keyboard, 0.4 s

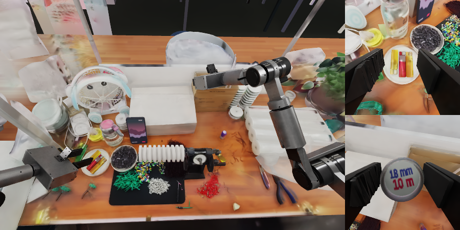R 141 495 507, -24 71 66, 95 3 31, 60. L -320 645 235, 40 76 52, 80 0 -60, 51. Camera 749, 3 83 56, 100 -3 0

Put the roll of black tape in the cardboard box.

R> d52 f17 w48 i1 e4 j2 x13 L> x1
